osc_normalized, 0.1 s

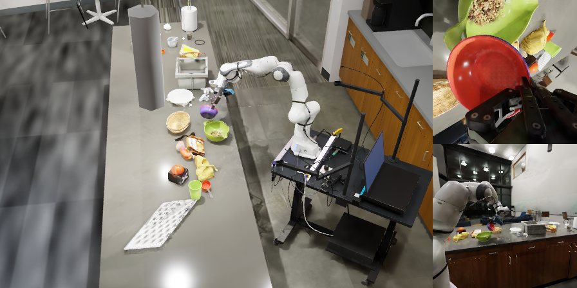R 632 215 232, -10 81 -58, -69 36 62, 5. Camera -975 2813 2453, 40 -65 -64, -86 -52 0

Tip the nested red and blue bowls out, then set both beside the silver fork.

[0.043, -0.037, -0.025, -0.071, -0.076, 0.037, 1.00]
